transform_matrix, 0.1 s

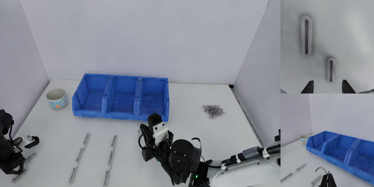R 264 -9 217, 83 56 -2, 56 -83 1, 3. L 206 456 42, 0 1 -100, -52 -85 0, 42. Camera -133 0 706, 76 1 -65, 2 -100 2
right matrix: 0.007 0.562 0.827 0.264 0.022 -0.827 0.561 -0.009 1.000 0.014 -0.018 0.217; gripper: 0.003
left matrix: 0.852 -0.524 -0.002 0.206 -0.524 -0.852 0.007 0.456 -0.006 -0.004 -1.000 0.042; gripper: 0.042

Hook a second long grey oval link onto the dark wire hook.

right matrix: 0.009 0.563 0.827 0.264 0.022 -0.827 0.562 -0.009 1.000 0.013 -0.020 0.217; gripper: 0.002
left matrix: 0.850 -0.527 -0.009 0.204 -0.527 -0.850 -0.001 0.453 -0.007 0.006 -1.000 0.043
